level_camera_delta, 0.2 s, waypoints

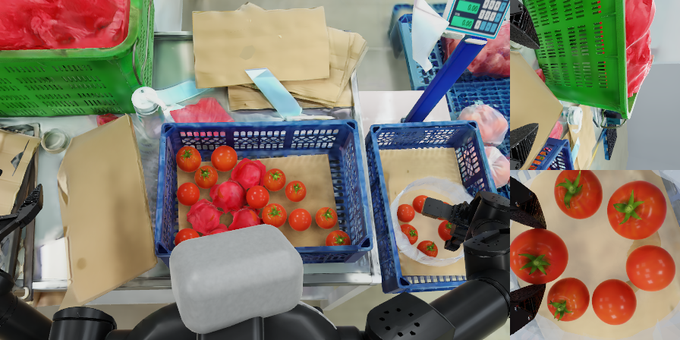R 605 1334 351, 12 99 10, 34 -14 93, 70. L -487 888 356, 33 26 91, 94 -1 -34, 92. Camera 1397, 1 92 38, 100 -1 0

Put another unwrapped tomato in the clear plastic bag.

R502506501500501500497
